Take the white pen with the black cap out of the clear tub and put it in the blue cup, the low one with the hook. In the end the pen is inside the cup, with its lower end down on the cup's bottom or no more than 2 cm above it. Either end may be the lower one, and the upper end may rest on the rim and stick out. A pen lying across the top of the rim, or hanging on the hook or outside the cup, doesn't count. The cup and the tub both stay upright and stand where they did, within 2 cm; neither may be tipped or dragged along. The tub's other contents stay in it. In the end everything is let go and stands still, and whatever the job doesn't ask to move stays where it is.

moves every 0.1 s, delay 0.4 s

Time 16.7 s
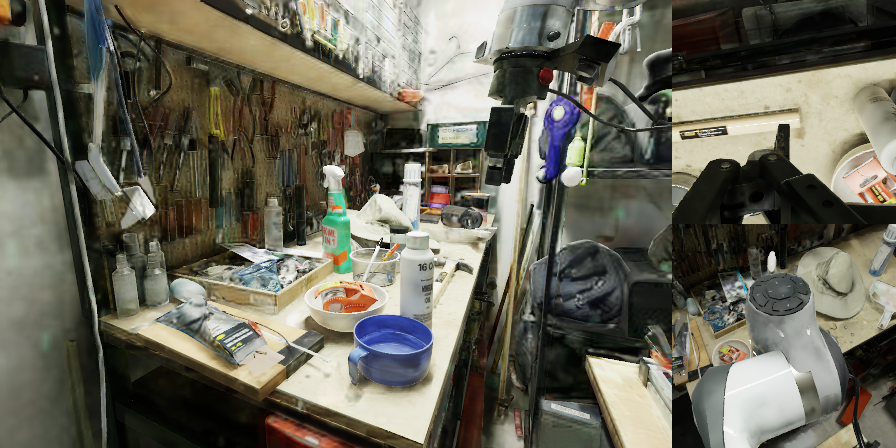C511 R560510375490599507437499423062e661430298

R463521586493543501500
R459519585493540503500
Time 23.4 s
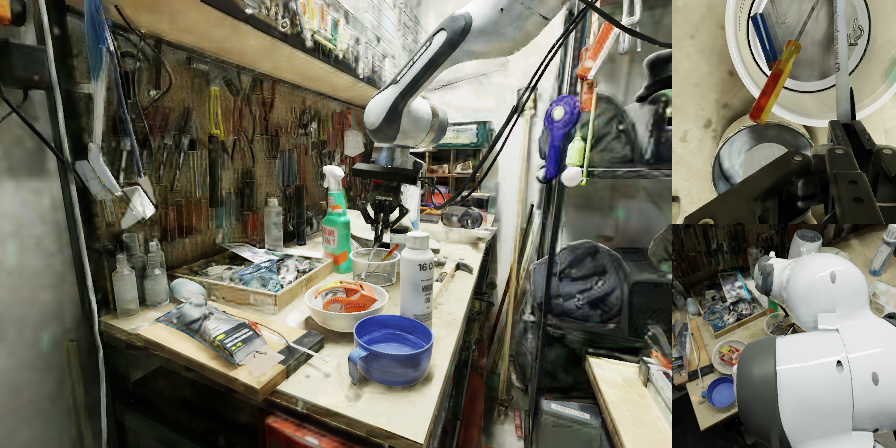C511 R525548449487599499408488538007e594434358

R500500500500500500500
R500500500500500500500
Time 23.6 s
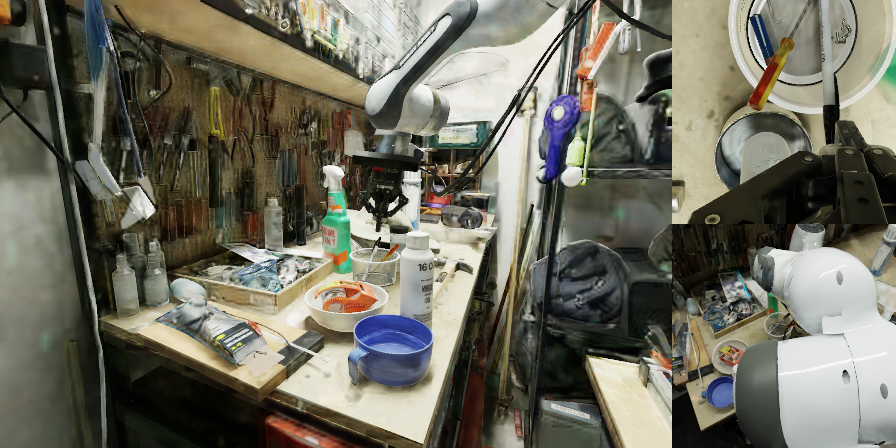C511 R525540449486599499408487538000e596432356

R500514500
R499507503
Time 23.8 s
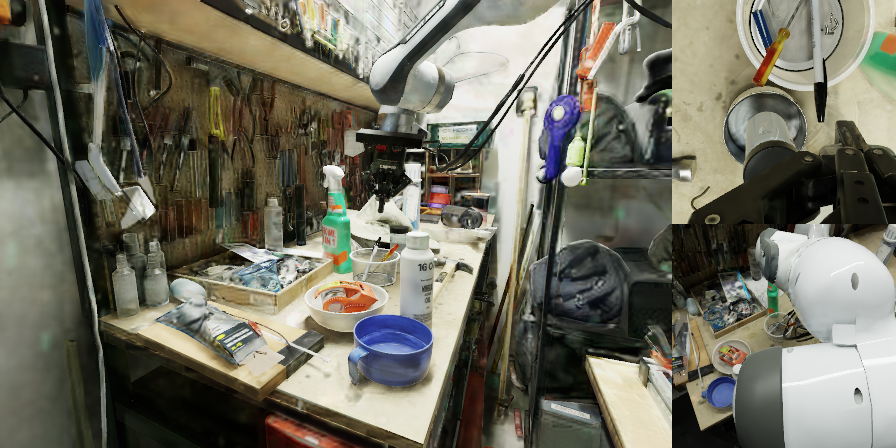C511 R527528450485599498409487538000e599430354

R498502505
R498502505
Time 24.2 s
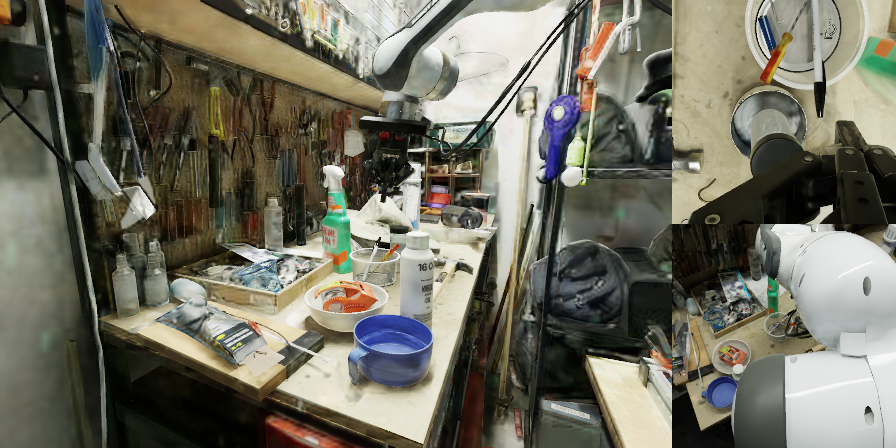C511 R528524449484599498408486538000e601429352

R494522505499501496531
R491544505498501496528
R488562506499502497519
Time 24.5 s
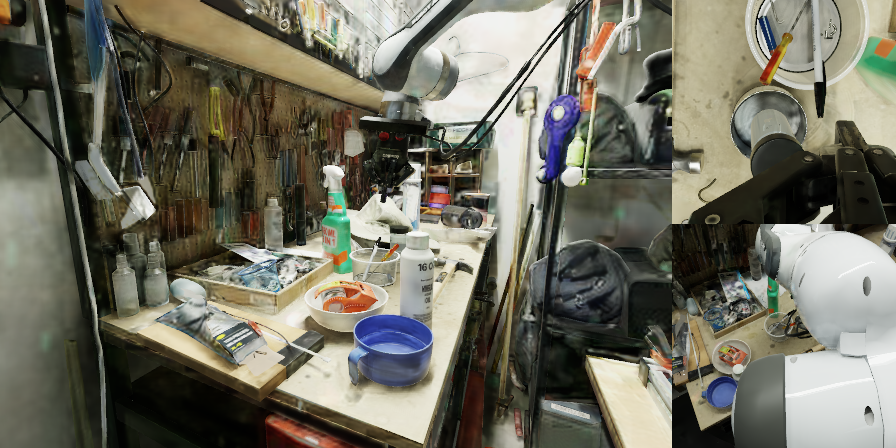C511 R528524449484599498408486538000e601429352

R489567507500502498510
R491566506
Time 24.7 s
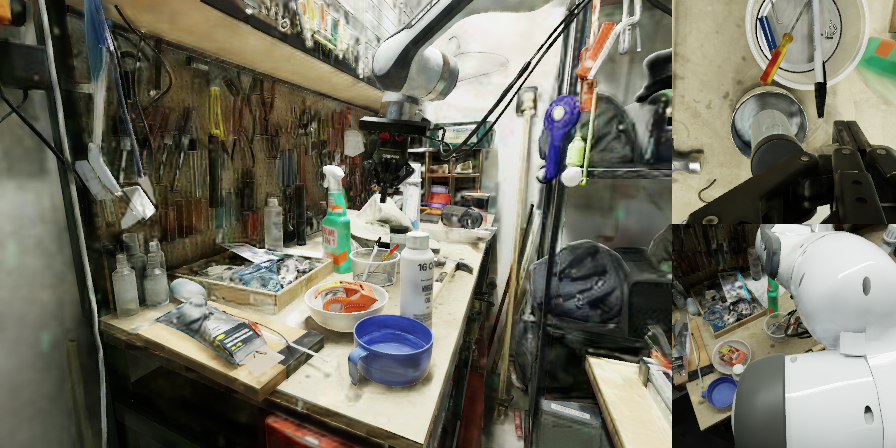C511 R528525449485599497408487538008e600429352

R495550504
R497534503
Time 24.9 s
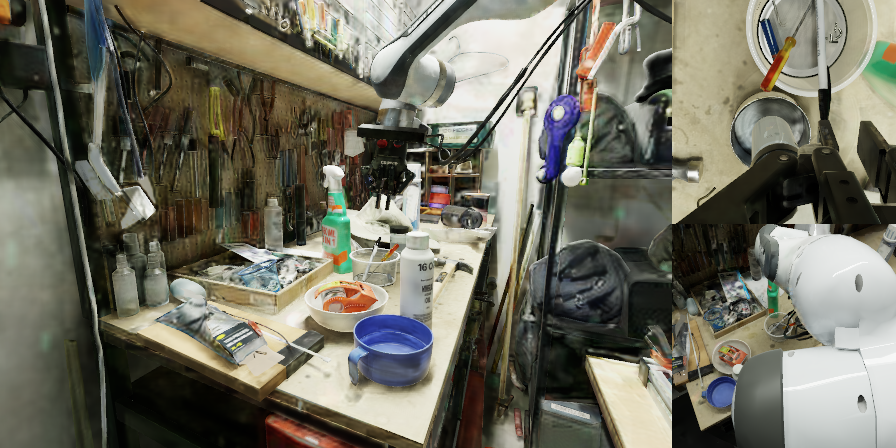C511 R527530449486599497408488537025e598430354

R498517502
R498506502
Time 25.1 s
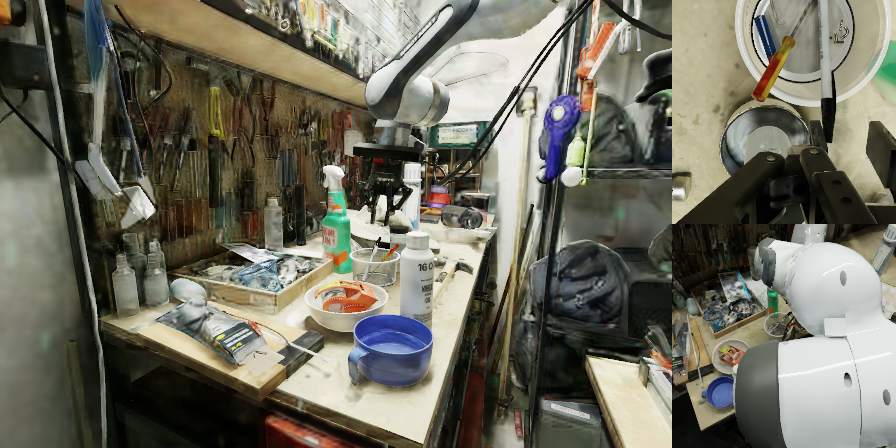C511 R525541449487599497408489538031e595433357

R498501501
hold
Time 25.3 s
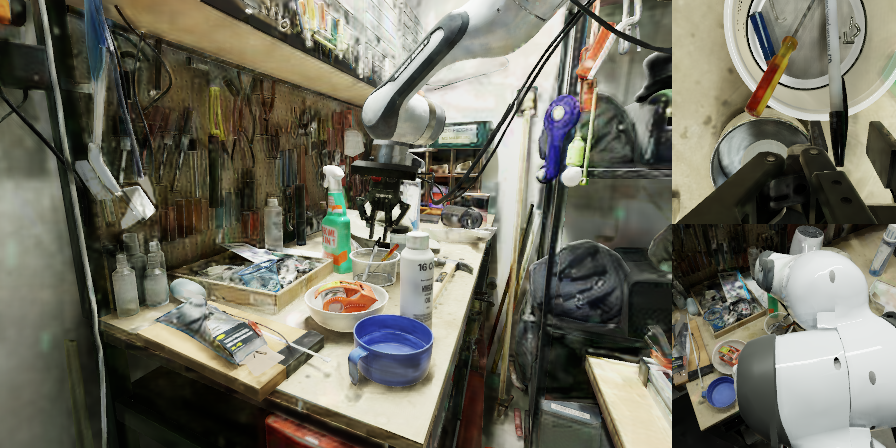C511 R525549450487599497408490539031e593436360

hold
hold
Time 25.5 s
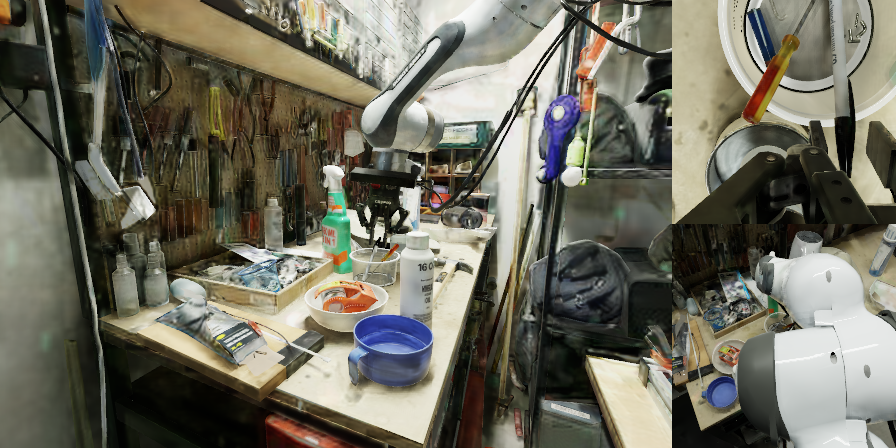C511 R525552450488599497408490539031e592437361

R499501501500500500469
R499501501500500500469
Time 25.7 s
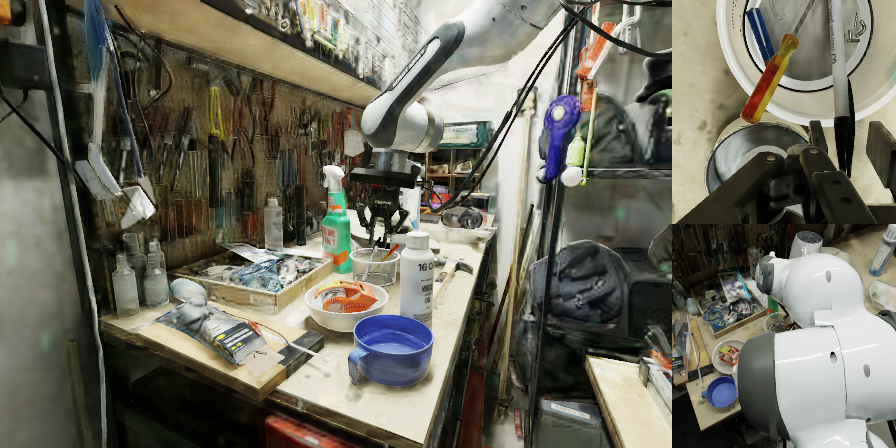C511 R524552450487599497408490539031e592437361

R499501501500500500472
R499501501500501500482
R499501501500501500491
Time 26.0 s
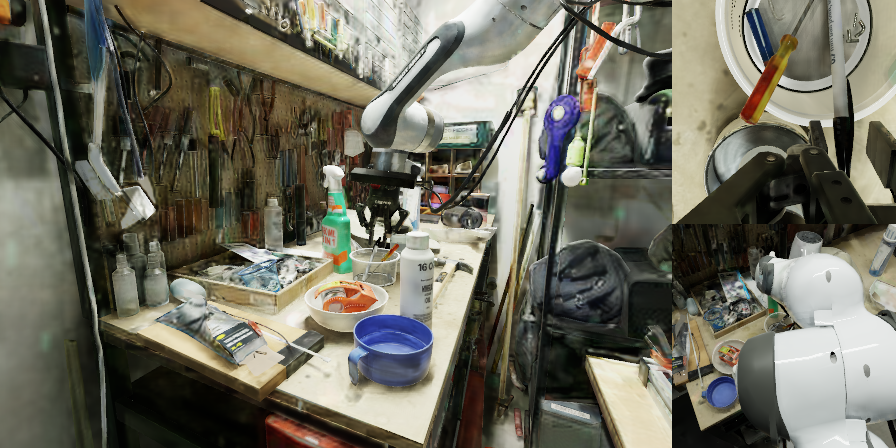C511 R524552450487599497408490539030e592437361

R500501501500500500491
R500501501499500500491
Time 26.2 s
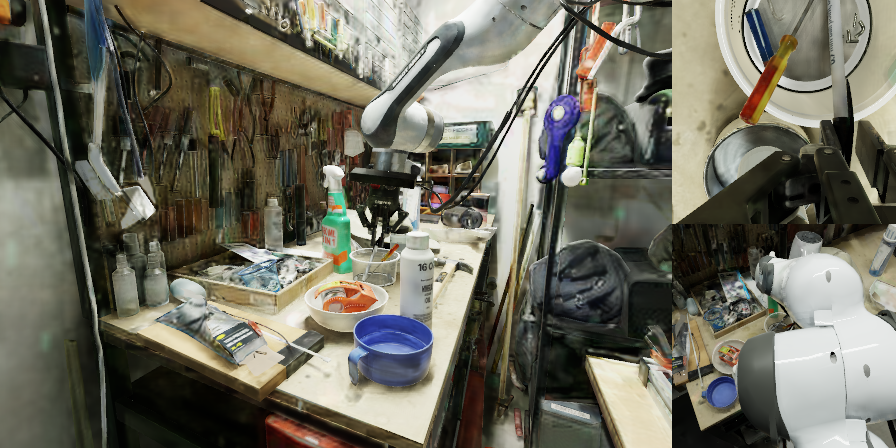C511 R524552450487599497408490539014e592437361

hold
hold
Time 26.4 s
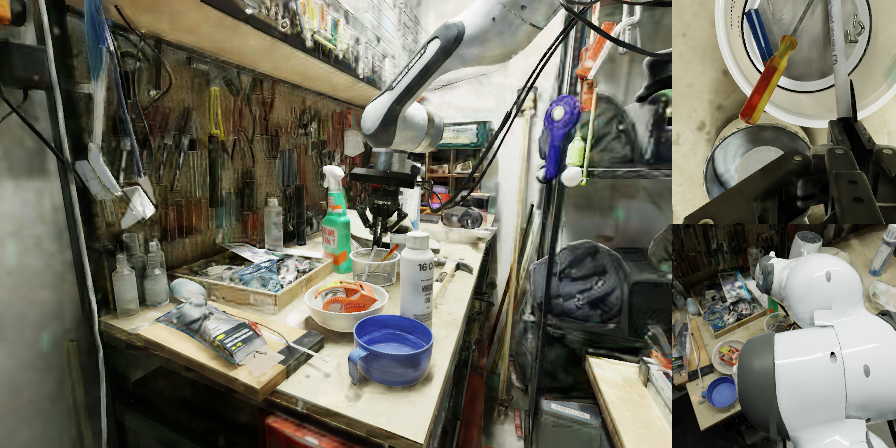C511 R524552450487599497409489539009e592437361

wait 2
R501494501
R502487502
R503472503
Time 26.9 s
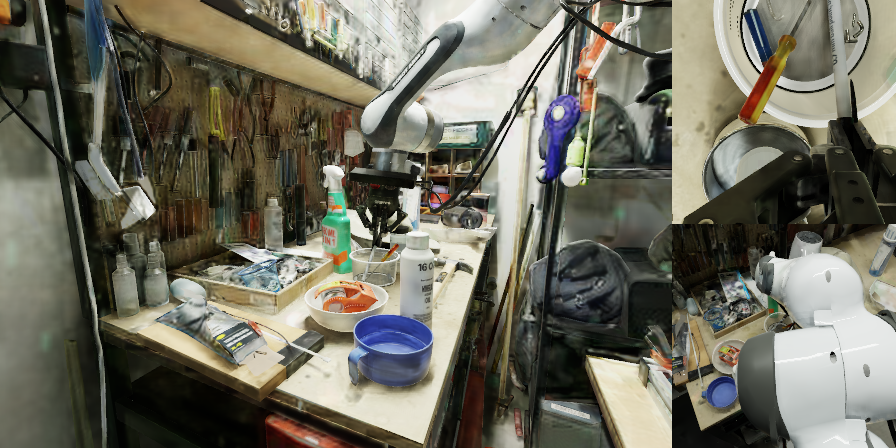C511 R524552450487599497409489539009e592437361

R505459503
R514441505499501499491
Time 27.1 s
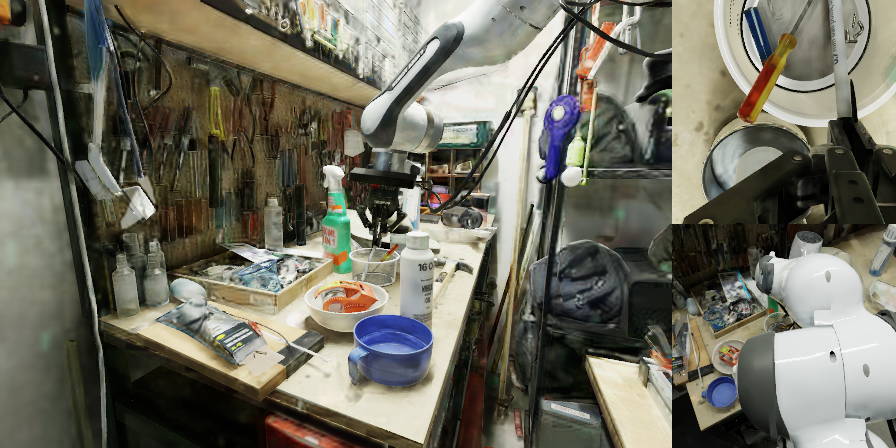C511 R524552450487599497409489539009e592437361

R525427506
R531426502500498498491
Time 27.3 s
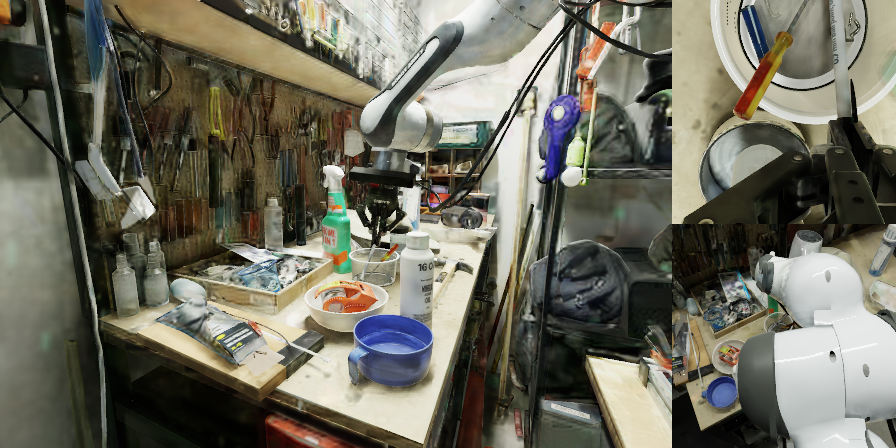C511 R523551451487599497409489539009e592437361

R534431497500495498491
R521449479501486497491
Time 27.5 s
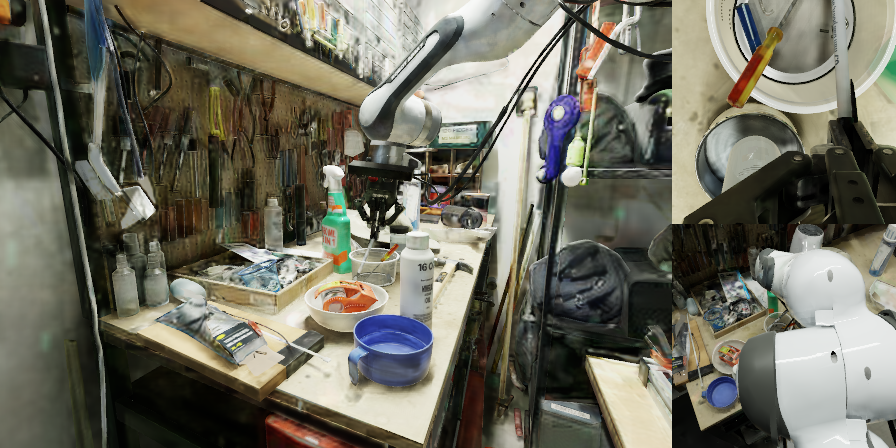C511 R523544452486599496409489539009e593436360

R508465464502479496491
R490483445503471495491
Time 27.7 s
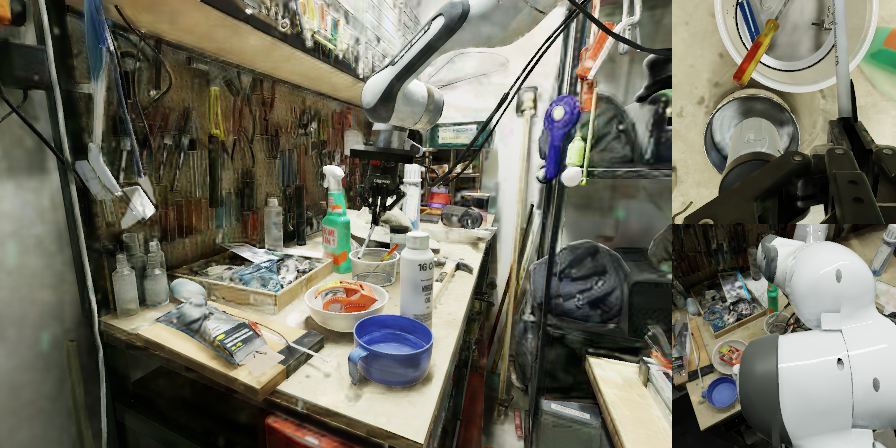C511 R525536454485599496409488540009e595434359

R477496430504467495491
R470504420503465494491
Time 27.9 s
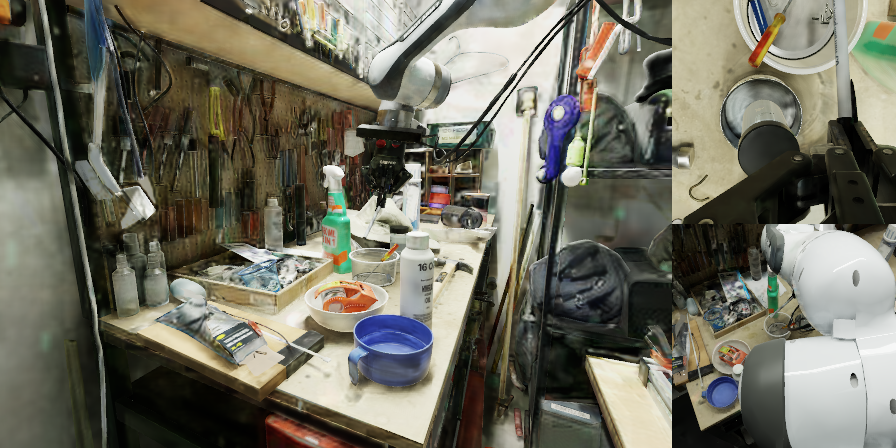C511 R528526454485599496408487538009e598432357

R469508418503466493491
R472509421503467493491
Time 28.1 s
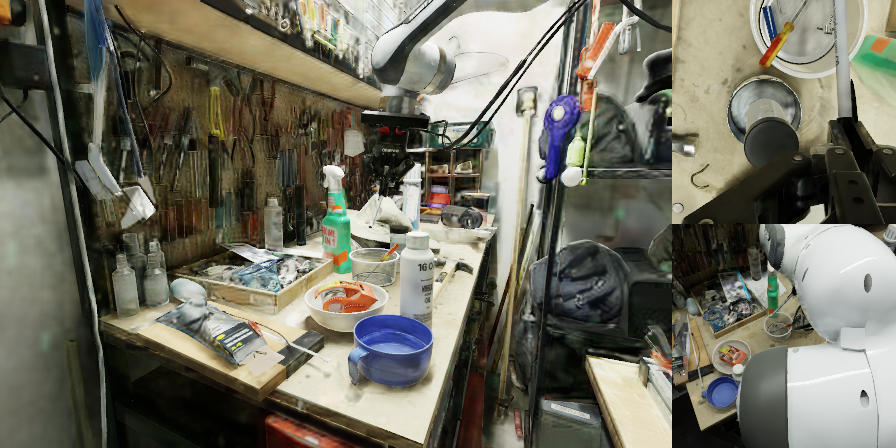C511 R527520450485599495405487529009e600430354

R474509424502468492491
R476510425502468492491
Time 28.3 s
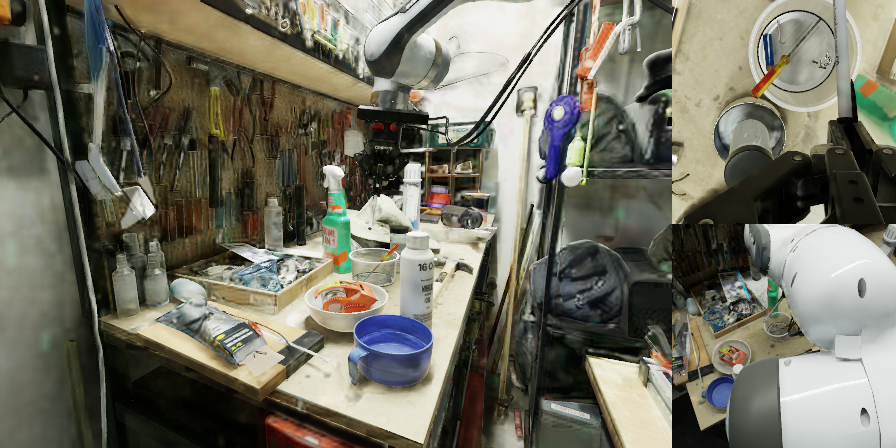C511 R521520440487599493402488513009e600428351

R478510426501468492491
R480510426502466493491
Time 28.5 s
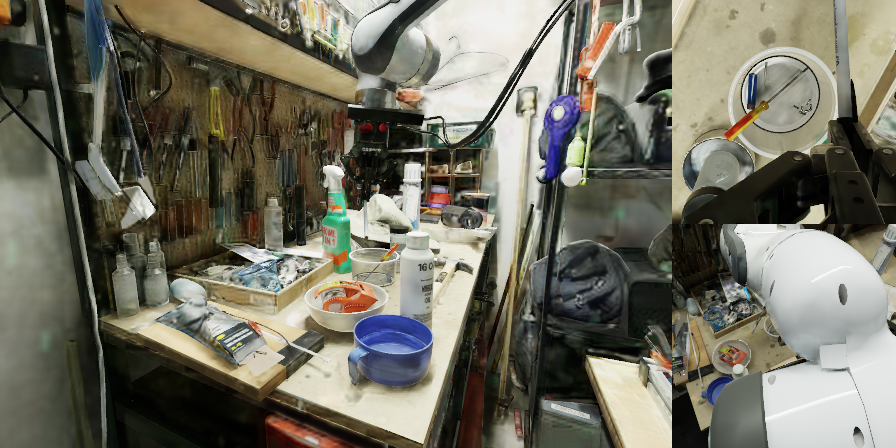C511 R513522428491599491401490496009e599427347

R481510426502464494491
R484510426502460495491
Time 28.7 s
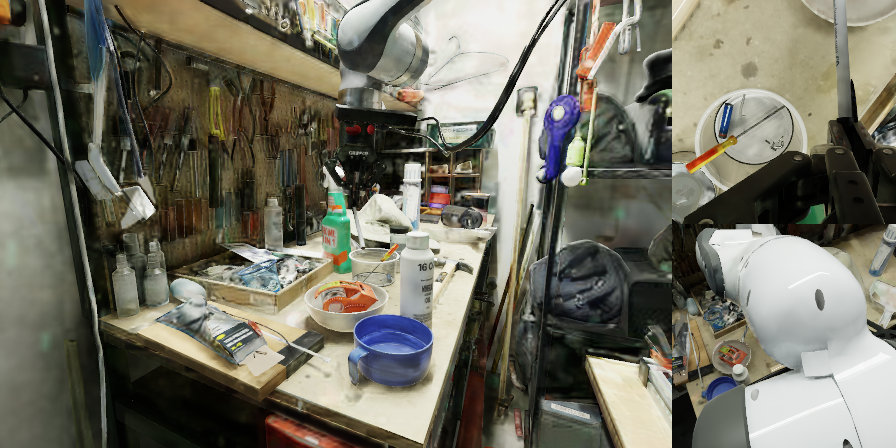C511 R506524416494599490402493480009e597427345

R488510426503457496491
R496510430503455497491
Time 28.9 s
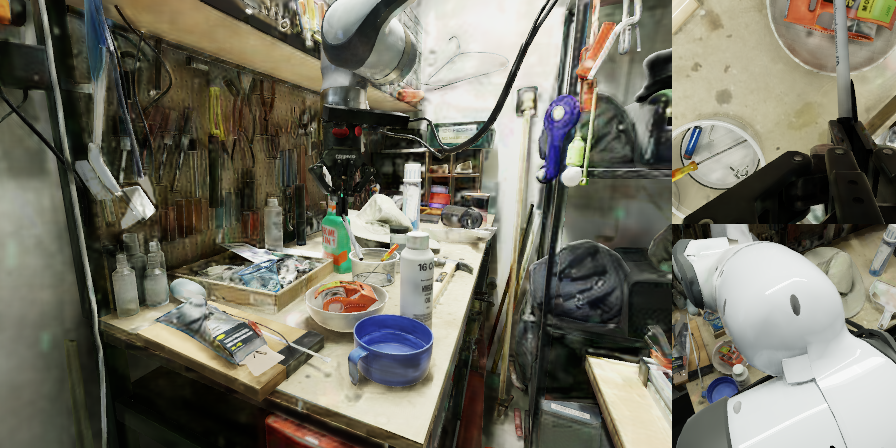C511 R499526400499599489408495461009e595427342

R502509434503453497491
R513506444504453498491
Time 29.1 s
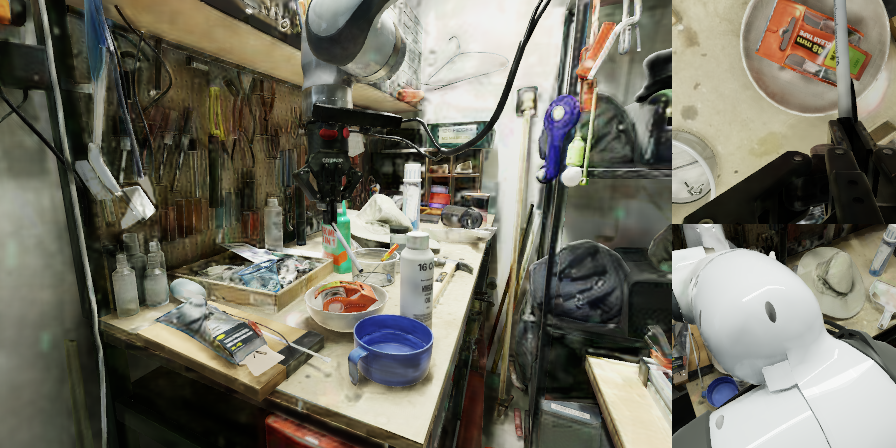C511 R495527391502599489414496449009e594427341

R520503452504452499491
R528501465505454500491
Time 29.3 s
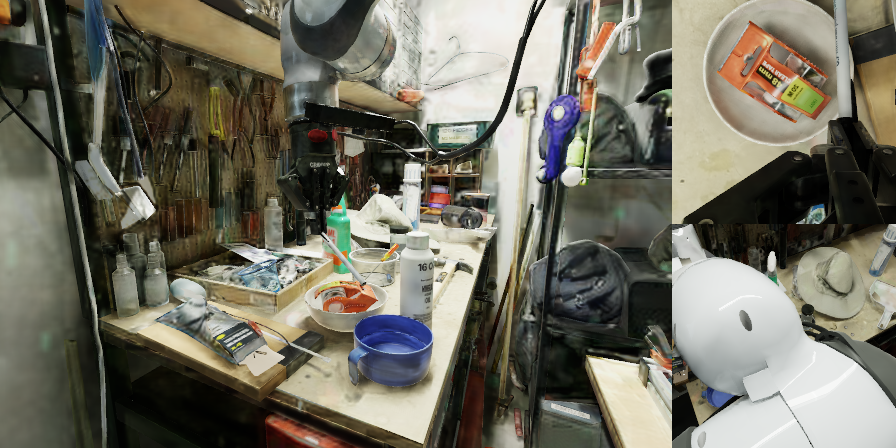C511 R491529378505599489427496432009e593427338

R531501475505457501491
R529503487505465501491
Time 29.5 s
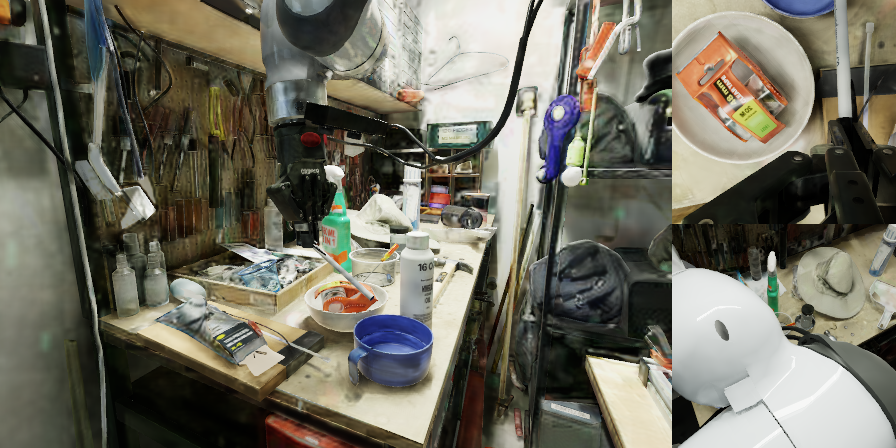C511 R490531367508599490444496417009e592426336

R526506495505473501491
R520505501505482501491
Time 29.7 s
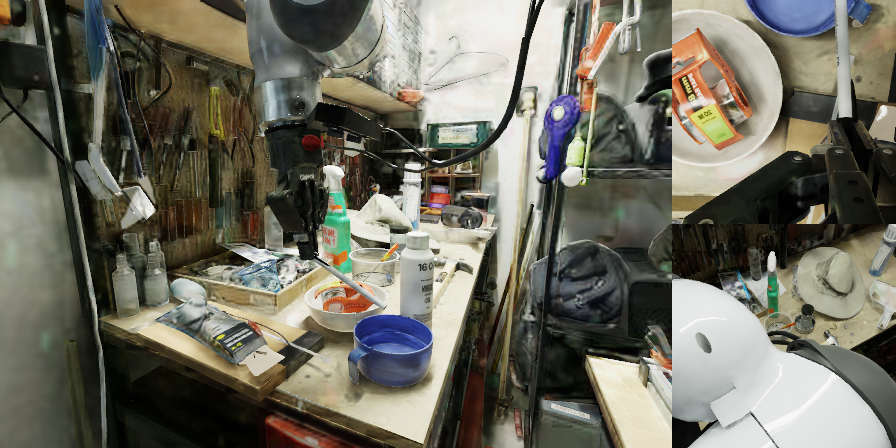C511 R491532358511599491465496406009e593426334

R515502505505489502491
R511499506505493502491
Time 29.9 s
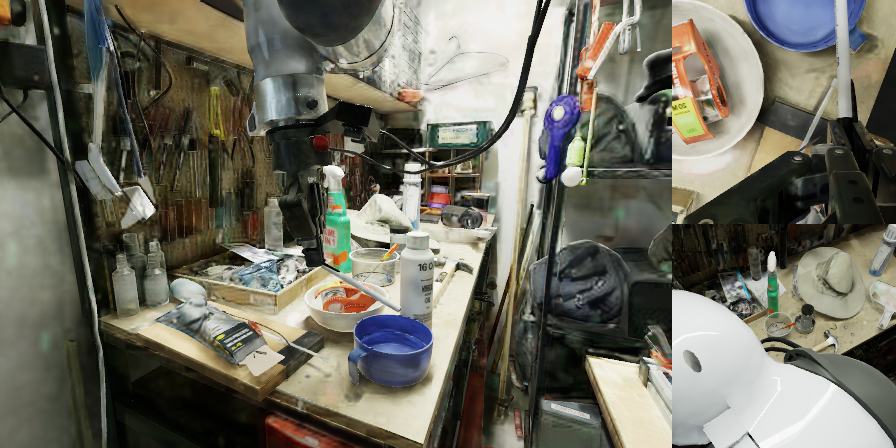C511 R493533353512599494485496401009e595425332

R509497506505495502491
R509496506505496501491
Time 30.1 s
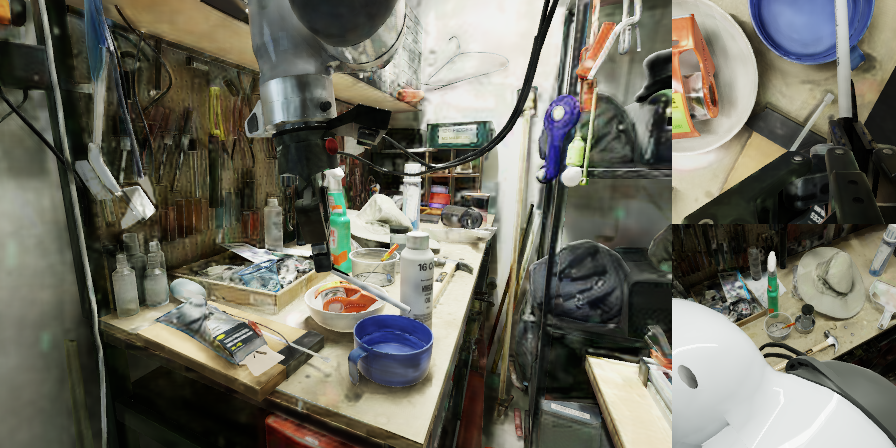C511 R496534351513599495497496400009e596424330

R509496506505497501491
R508497504504497501491
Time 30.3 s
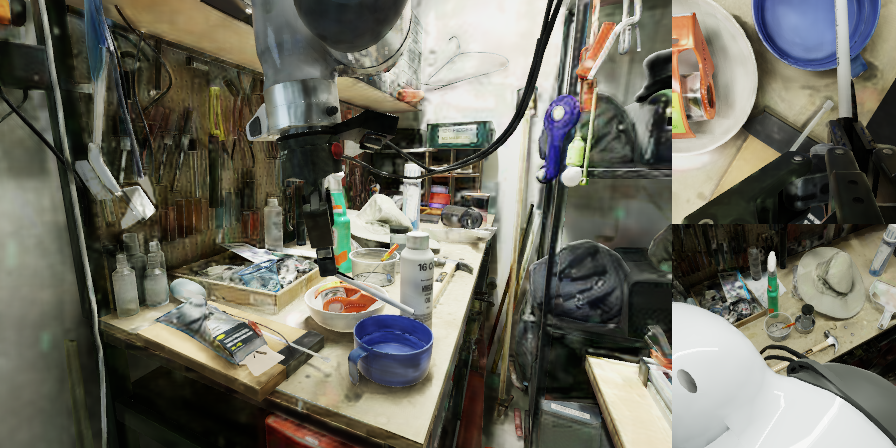C511 R497535351513599496501496400009e597423330

R506497502502498501491
R503499501
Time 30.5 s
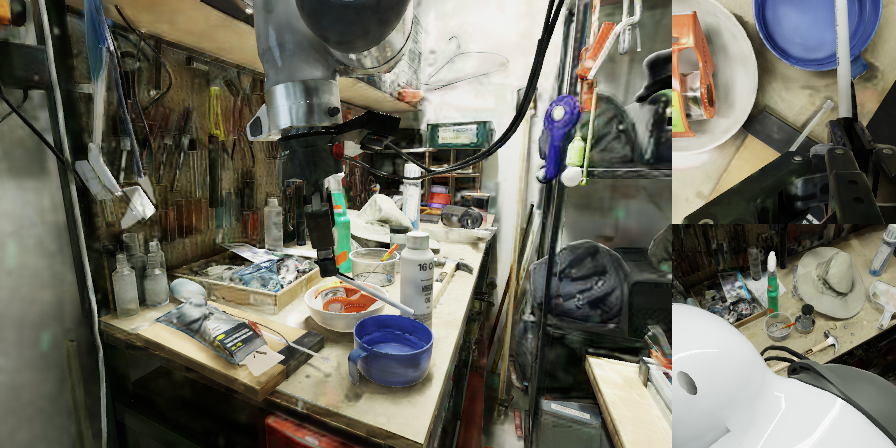C511 R497535351512599496502496400009e597423330

hold
hold
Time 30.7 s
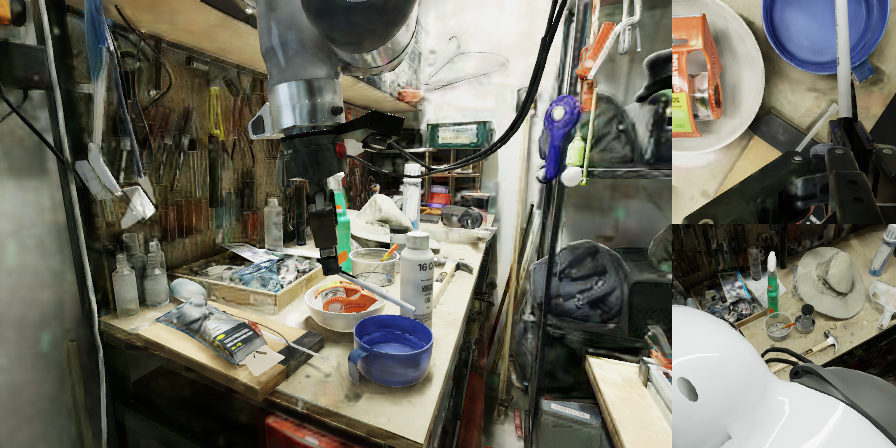C511 R498535352512599499503498400009e598423329

R498501501
R498501501
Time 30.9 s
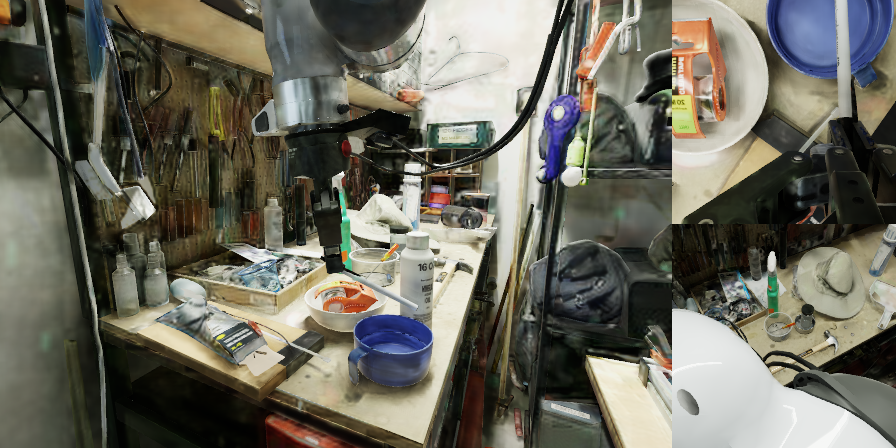C511 R499534352512599500505499400009e600422328

R498501501
R498501500
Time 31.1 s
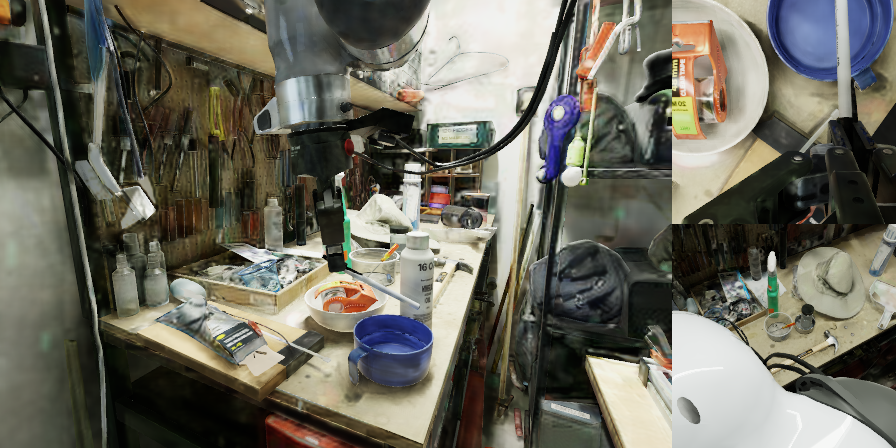C511 R499534352511599500505500400009e601422328

R498501500
R498501500
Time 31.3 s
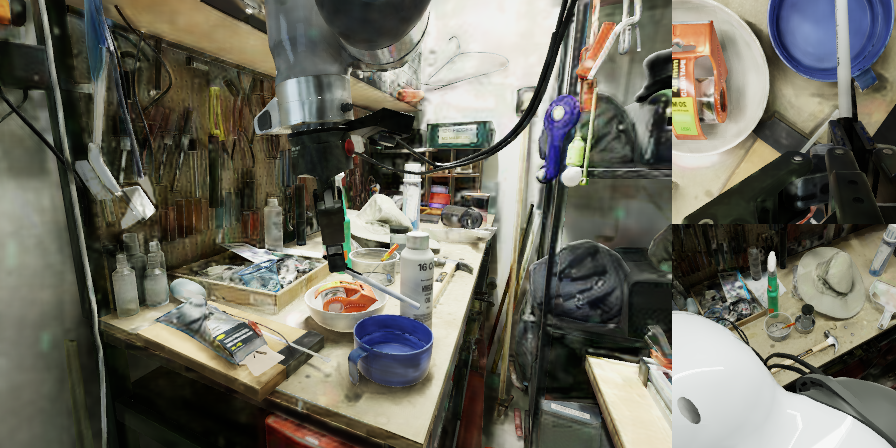C511 R500534353511599500505500400009e601422328

R498501500
R498501500
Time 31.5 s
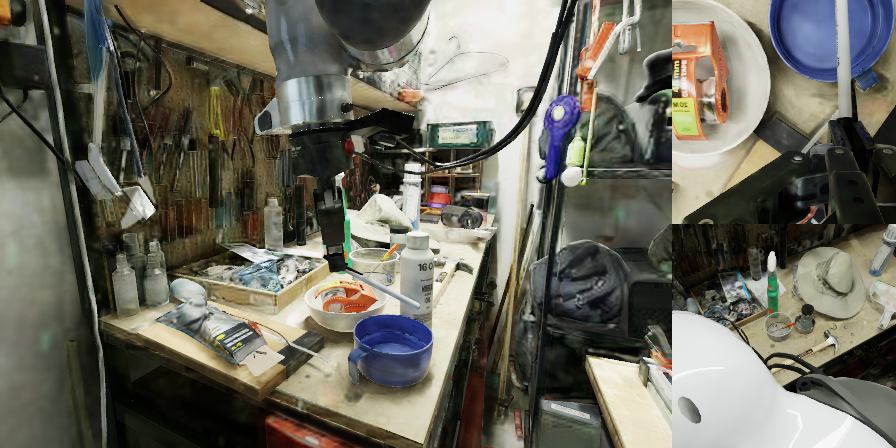C511 R500534353511599500505500400009e601422328

R498508499
R497515498
R498530497
R499543497
R501545498
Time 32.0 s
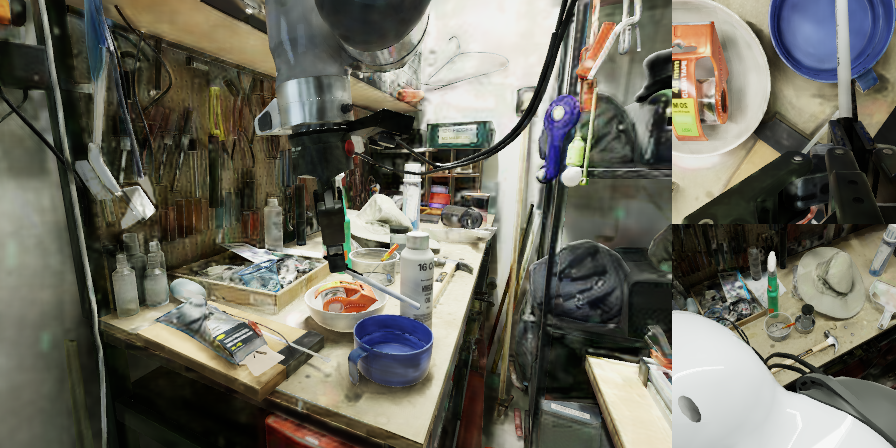C511 R500534353511599500505500400009e600422328

R502543499
R502532500
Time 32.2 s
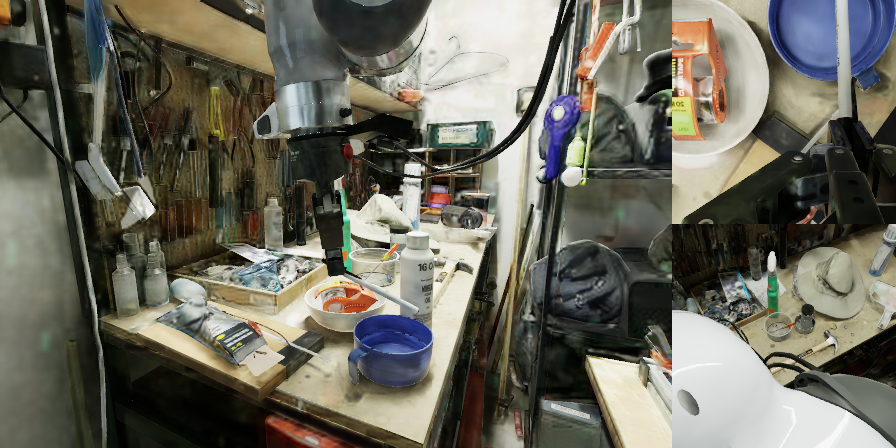C511 R499537352511599500505499400009e599423329

R502522500502503500491
R502511500502503500491
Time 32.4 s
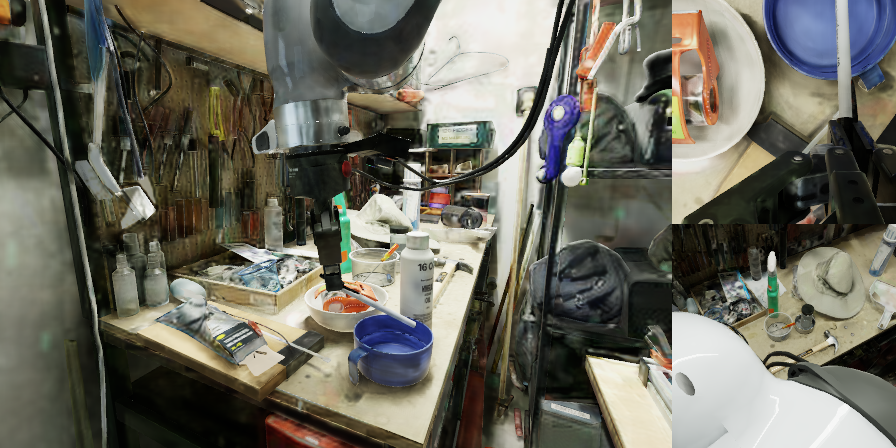C511 R498542352511599499506499400009e597424330

R502504500502503500491
R502500500502503500491
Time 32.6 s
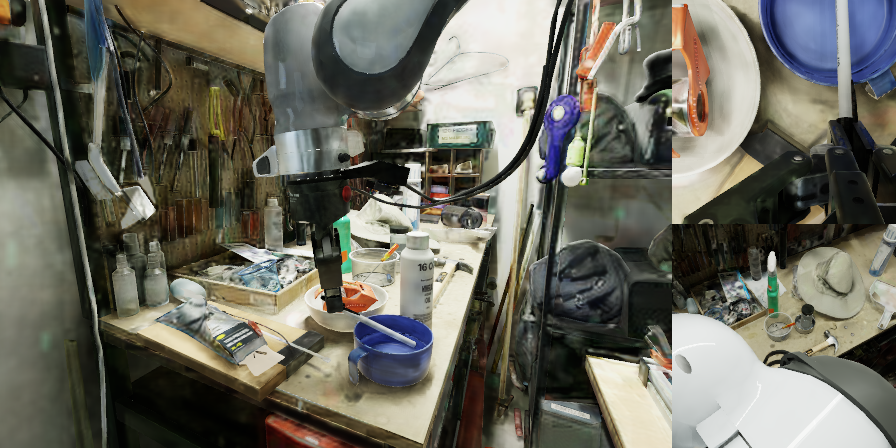C511 R499549352511599499507498400009e594425332

R502499500502503500491
R502499500502503500491
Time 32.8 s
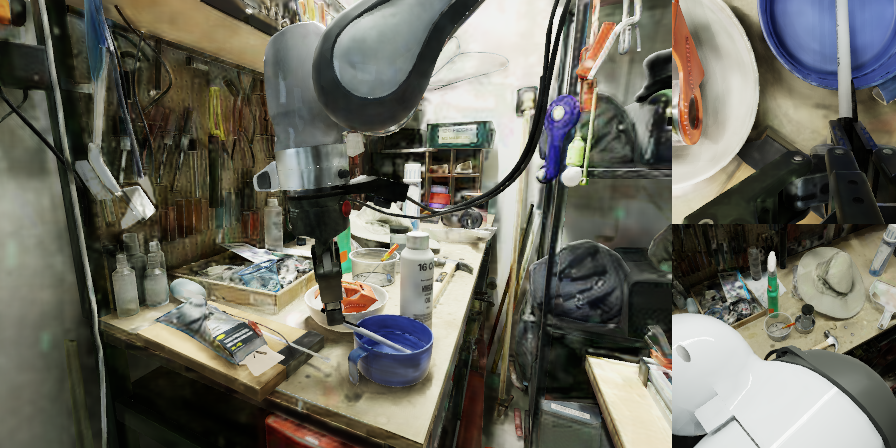C511 R499553352512599499507498400009e592426333

R502499500502503500491
R502499500501503500491
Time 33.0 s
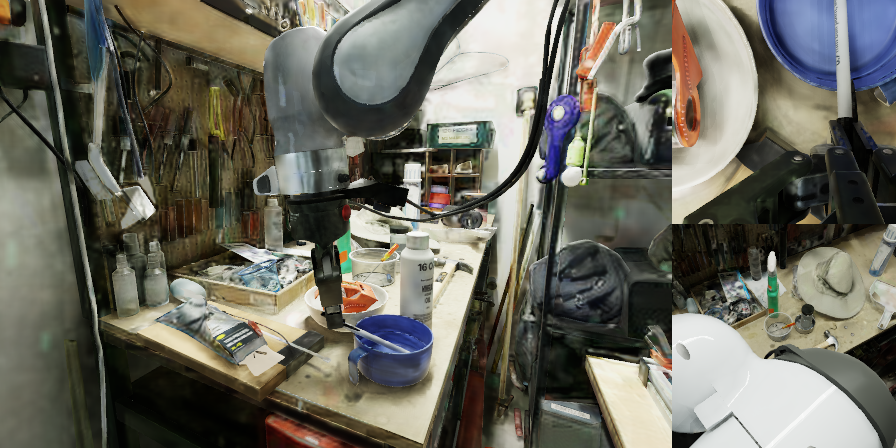C511 R499553352512599499507498400009e592426333

R502499500
R502499500
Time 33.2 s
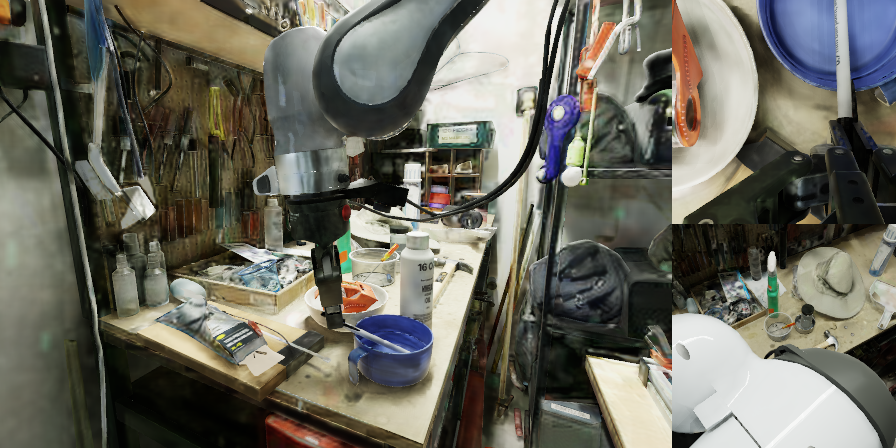C511 R499553352512599499507498400009e592426333

R502499500
R502499500
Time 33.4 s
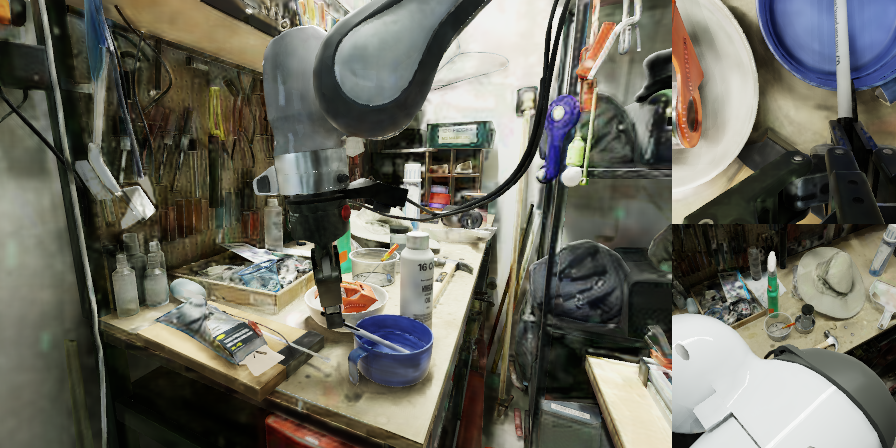C511 R498553352512599500506499400009e592426333

R502499500
R501499500
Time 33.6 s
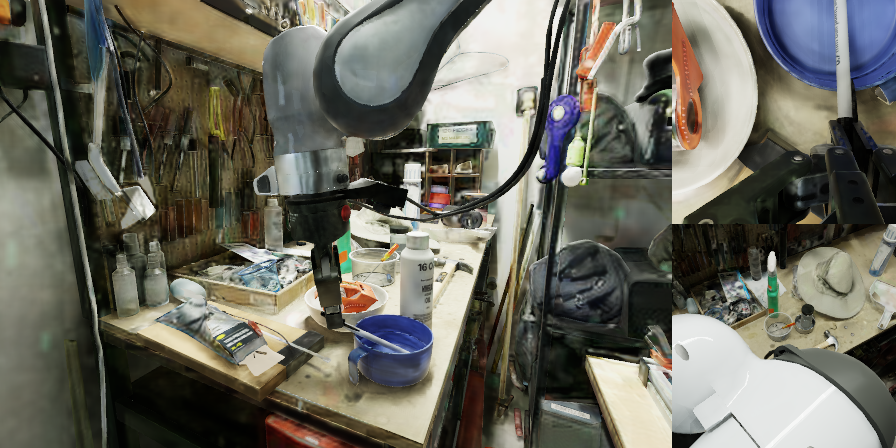C511 R499553352512599500505499400009e591426333

hold
hold
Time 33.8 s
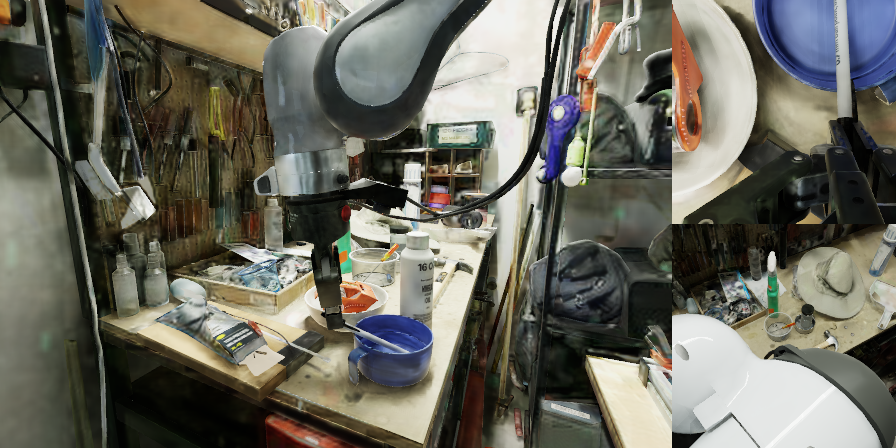C511 R499553352512599500504499400009e592426333

hold
hold
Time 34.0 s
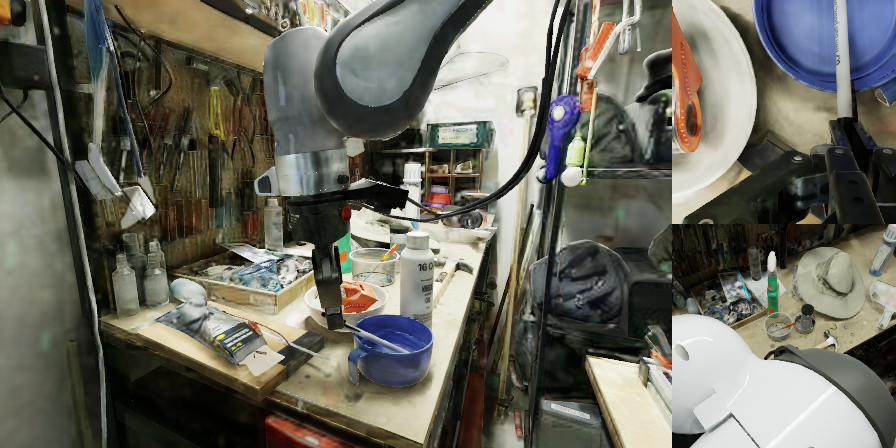C511 R499553352512599500504499400009e592426333

hold
hold
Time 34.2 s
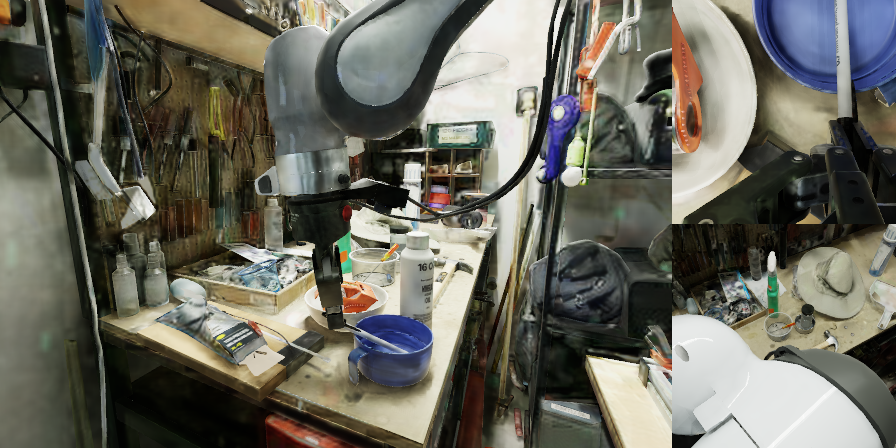C511 R499553352512599500504500400009e592426333

R500500500500500500535
R500500500500500500535
